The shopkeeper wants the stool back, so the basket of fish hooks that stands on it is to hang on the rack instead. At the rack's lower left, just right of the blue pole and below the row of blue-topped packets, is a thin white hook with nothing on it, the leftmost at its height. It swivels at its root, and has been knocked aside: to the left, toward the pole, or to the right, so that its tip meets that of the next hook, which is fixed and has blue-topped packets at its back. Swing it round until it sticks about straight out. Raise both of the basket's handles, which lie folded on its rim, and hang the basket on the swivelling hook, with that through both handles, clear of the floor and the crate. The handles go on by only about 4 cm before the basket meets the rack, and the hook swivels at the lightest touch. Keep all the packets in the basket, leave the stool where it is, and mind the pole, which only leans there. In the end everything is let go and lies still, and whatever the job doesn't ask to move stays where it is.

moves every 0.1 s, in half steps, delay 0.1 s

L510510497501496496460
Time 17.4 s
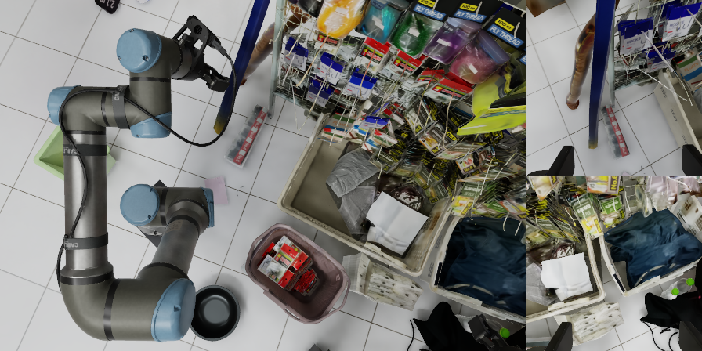C578 R624736212532588534573501431088 L470735367536588533569499427088

L519522491502494494460
L545550478504488488460
L564570469505486486465
L581590462504482483481
L585596460506482482487
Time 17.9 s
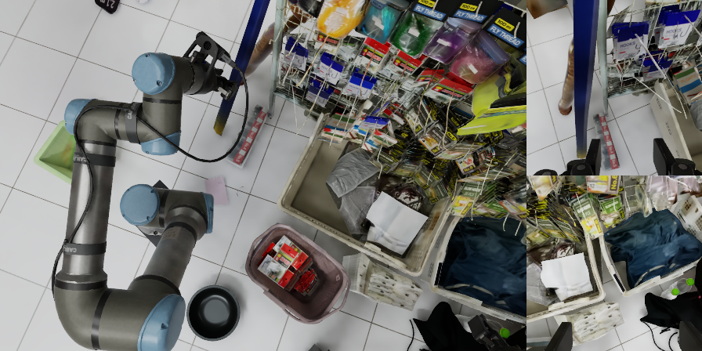C578 R624736212532588534573501431088 L478745364539584538574495433041

L588600460507480480500
L589600458507480480500
L588598460507478480500
L588600460505478479500
L587602464506478477500
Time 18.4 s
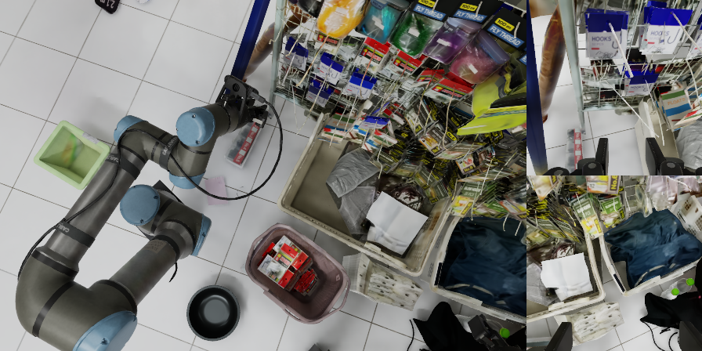C578 R624736212532588534573501431088 L498767355545575549582487445035

L588606470505480479500
L577600489506480482500
L566594503506480482500
L549580528504482483500
L539572538504484483500
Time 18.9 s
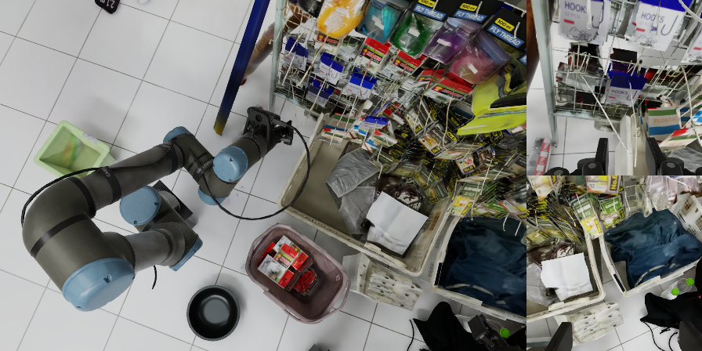C578 R624736212532588534573501431088 L516788352547565560587475458035

L528562550505486486500
L527560549504486488500
L525556547501490491500
L525552547501490491500
L519538536502494494500
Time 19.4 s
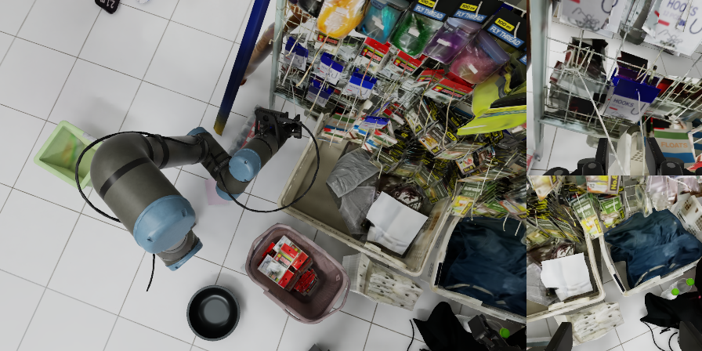C578 R624736212532588534573501431088 L523802362547558566588467466035

L513526524502496497500
L505510511
L501506506
L502500501
hold
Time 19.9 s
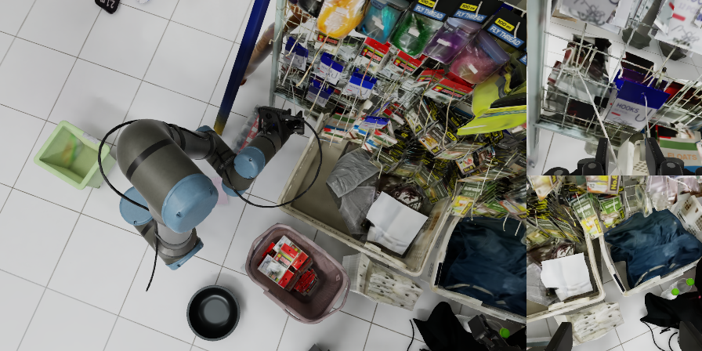C578 R624736212532588534573501431088 L525806366547557568588466468035

R493504503499500502460 L502510511
R487508505499500502460 L502518518
R468520514496500502460 L504530532
R453530521493500503464 L505534538
R429546530491500506481 L503538541
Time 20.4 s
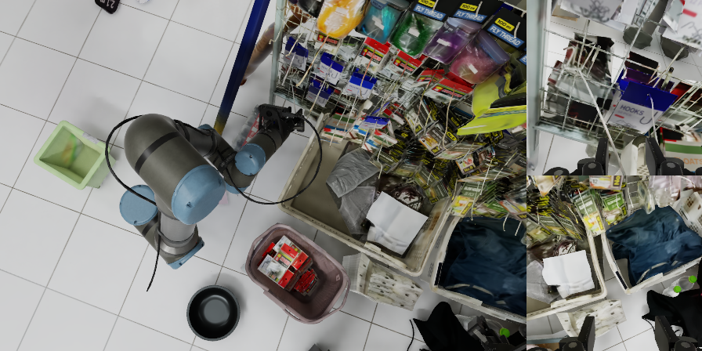C578 R621738214531589533573500431050 L525810370547557568588466468035

R418554535490500507487 L500536537
R404562542487500508500 L484524518500504507500
R400564544486500510500 L472512502501506513500
R394566545486500510500 L456502486502510521500
R394566545486498510500 L450498484503512524500
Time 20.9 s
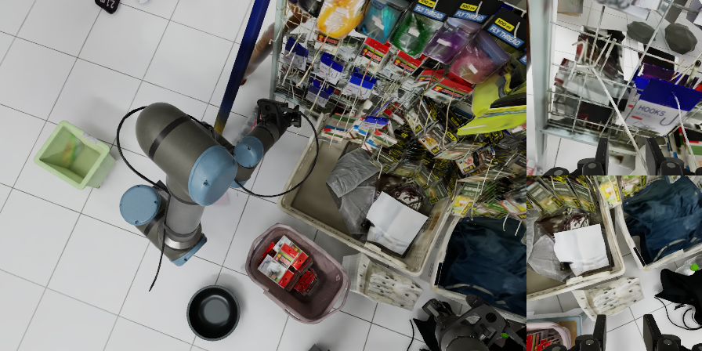C578 R601751222525594524573499431034 L522816374545559567589471466035

R393568547484498508500 L446496486501512526500
R394568545484500508500 L448496490503512524500
R394568545486500510500 L452498495503512524500
R394568545486500510500 L452498498504512525500
R394568545486498510500 L457498501502510521500
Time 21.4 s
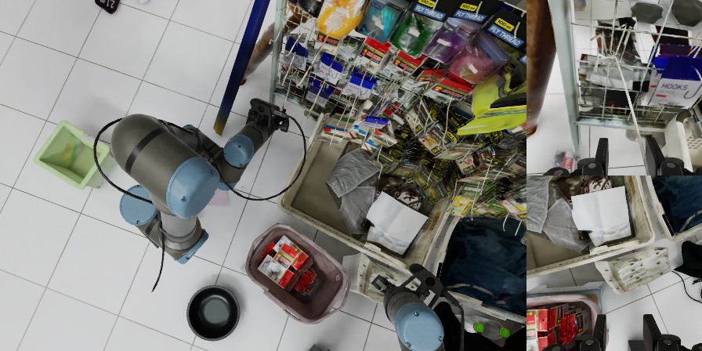C578 R577766233518597514573496432034 L511816372539566564589489457035

R393568547486500510500 L460498504502508518500
R394566545486500510500 L471498506501504513500
R394566545486500510500 L480498508501502508500
R394568545486500510500 L488498503
R394568545486500510500 L491496499
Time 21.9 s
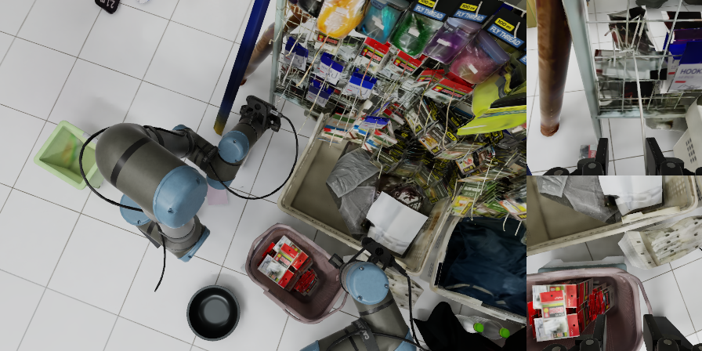C578 R553781243511599503574494433034 L504815373534570563588500453035

R394568545486500510500 L496486482
R391566545486498510500 L500478473
R393566547487498508500 L496460458497500500500
R393566547487500508500 L492448453495500504500
R393564547486500510500 L477432454488500506500
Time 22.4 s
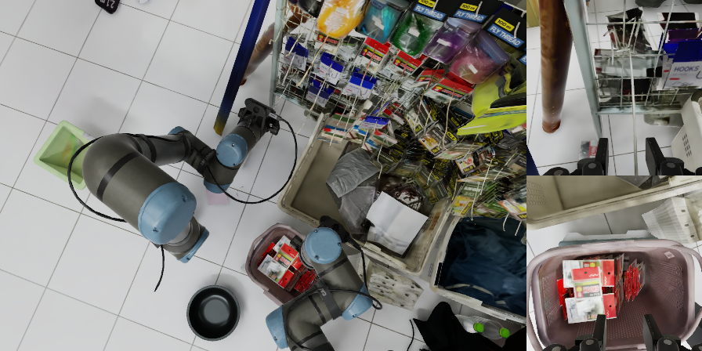C578 R529797253504600492575492434034 L503811368534570562588500453035

R393564547486500510500 L466426461483500510500
R397562544486500510500 L456418469480500510500
R401560542487500508500 L456418469480500510500
R418550535490500507500 L456420469480500510500
R432540530491498506500 L458420470479500509500
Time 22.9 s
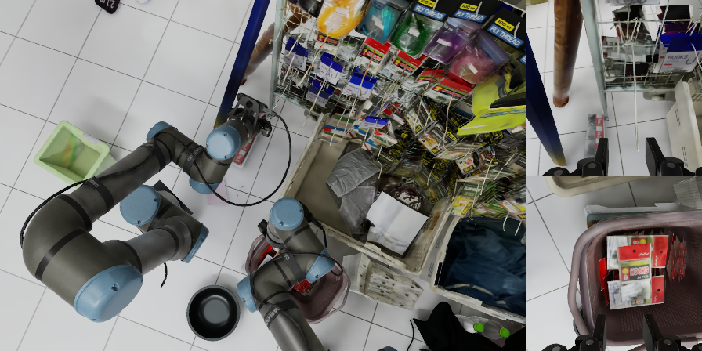C578 R507811263497598481576490435034 L495794359528581552588500453035

R457526519495500504500 L466436476483500510500
R468518514 L474450481487500508500
R487508505 L487476491495500504500
R492502504 L493486495
hold
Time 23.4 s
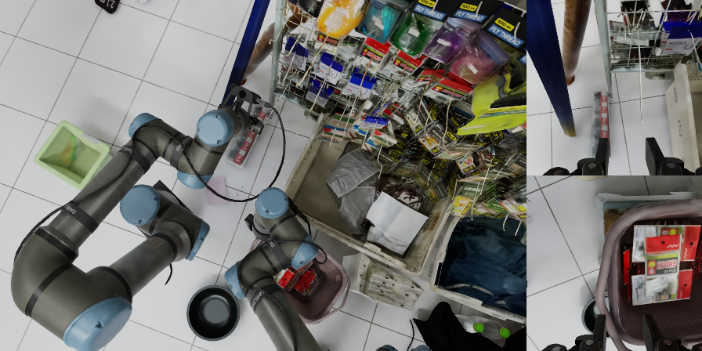C578 R499816266495597478576489436034 L488783355523587543588500453035

hold
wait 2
R493512503497500500500
R489524502495500497500
R479546505492500494500
R472558505491500491500
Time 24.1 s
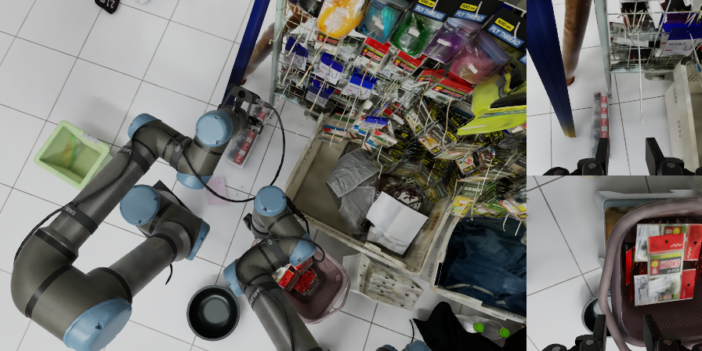C578 R497818266496597476576488436034 L488783354523587543588500453035

R471566506491500491500
R472564505491500491500
R483552500495500494500
R491542496
R499530492501500498466
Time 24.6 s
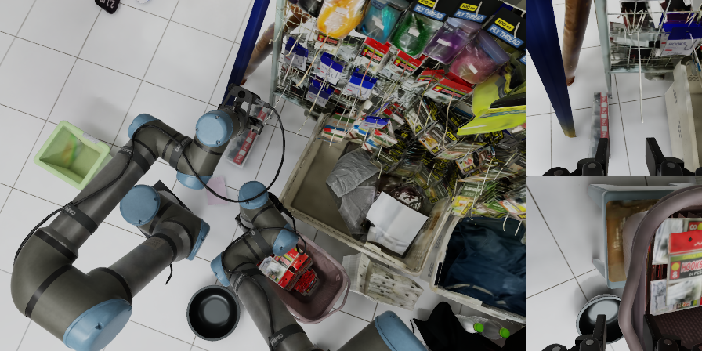C578 R492831267501595470575479437034 L488783354523587543588500453035

R501530491500500500466
R502518494500500500467
R501508498500500500484
R504502498498500499488
R504502498498500499488
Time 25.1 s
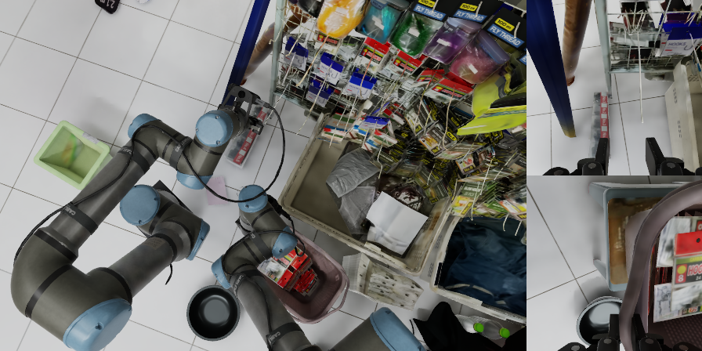C578 R491835266501596471575480437013 L488783354523587543588500453035

R503492500502500501488
R503482500505500506490
R506466499511500513490
R508456499514500518490
R515444496518502520490
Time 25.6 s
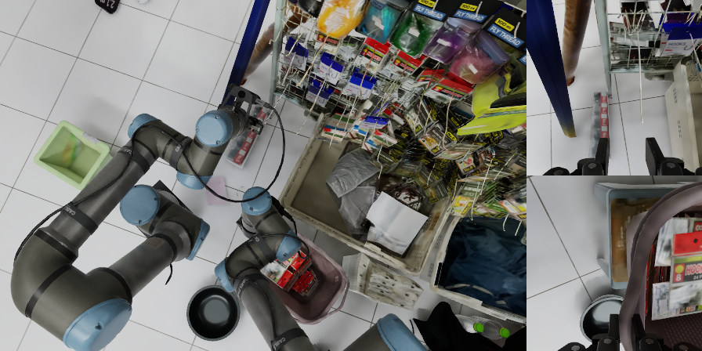C578 R492832266497597474576485436013 L488783354523587543588500453035

R517438493519502521490
R527434487519502521490
R530432482519502521490
R543434474514504518490
R548434468513504517490
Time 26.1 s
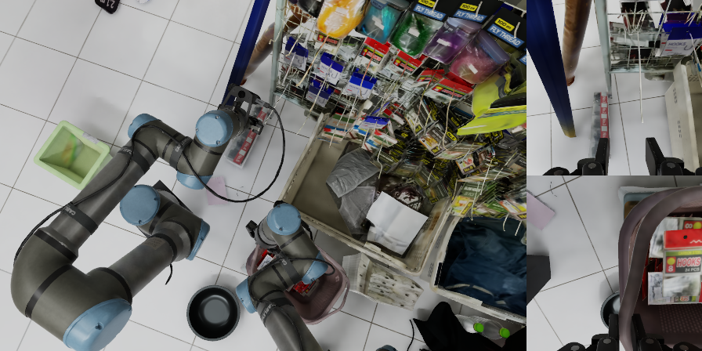C578 R497818263481597488575507434013 L488783354523587543588500453035

R559446459505502506514
R564454452502500501505
R568474446493500493509
R571486442493500490500
R576500439488500486500
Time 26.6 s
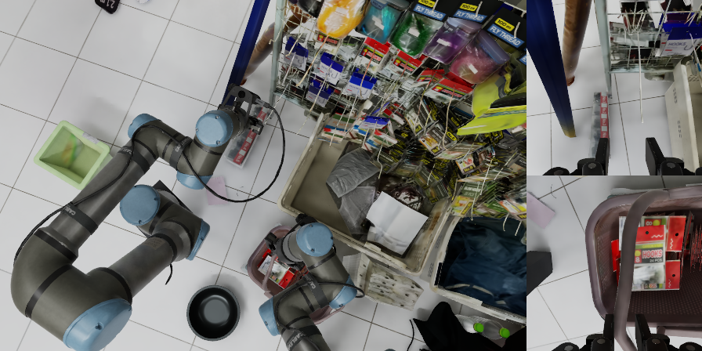C578 R510807253478597490574510434021 L488783354523587543588500453035

R577502437489500487500
R561496453491500491514
R542486469495498494514
R519474487498498496513
R509468494
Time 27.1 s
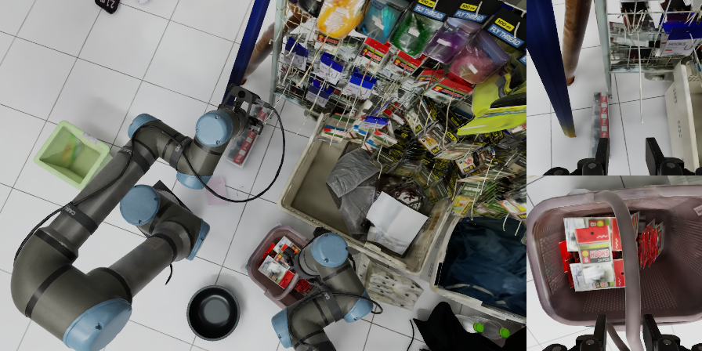C578 R523806243485598483575500434034 L488783354523587543588500453034

R509462494
R517458490
R540474475
R561494463
R587516444
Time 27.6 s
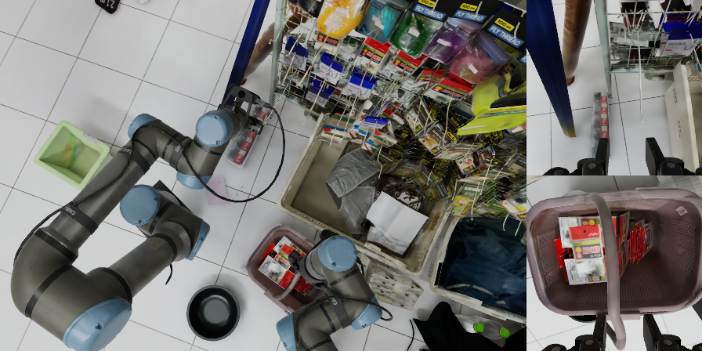C578 R528798239486598484575500434035 L488783354523587543588500453034

R600522436
R605538435500498500500
R603548438500494500500
R594558447500492500500
R586558451500492500500
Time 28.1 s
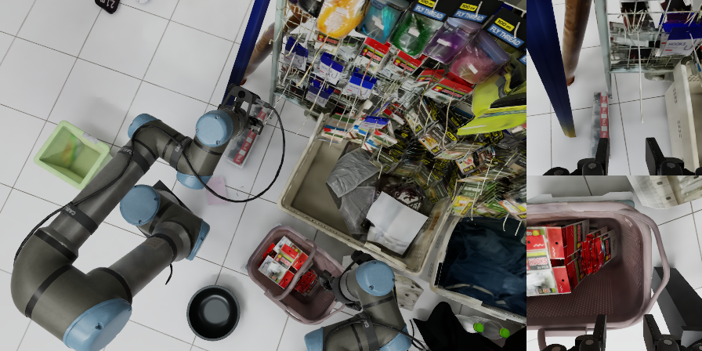C578 R549806226486598483576500435035 L488783354523587543588500453034

R560546467
R542530476
R519512491
R511506495
hold
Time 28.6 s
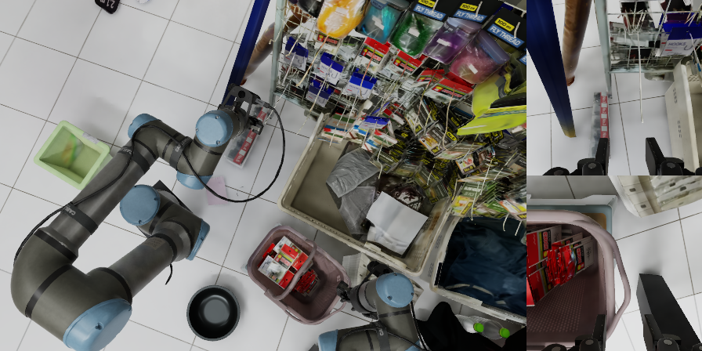C578 R560813220487598483578500438035 L488783354523587543588500453034

hold
R501512498 L493498507
R501524496502498501500 L486494512
R499548492 L464486530
R500564490501496498500 L447478540
R498570489 L420466563
